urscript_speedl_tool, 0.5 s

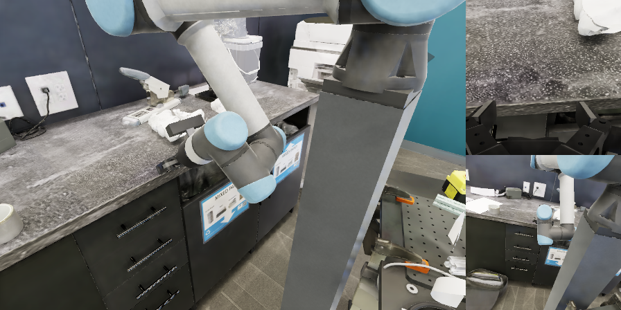R -159 393 598, -53 64 56, 73 1 68, 83. Camera 422, 0 52 85, 100 0 0

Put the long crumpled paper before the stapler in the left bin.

speedl(in_tool([0.164, 0.133, 0.053, -0.22, 0.06, 0.15]), a=5)
rq_move(5)
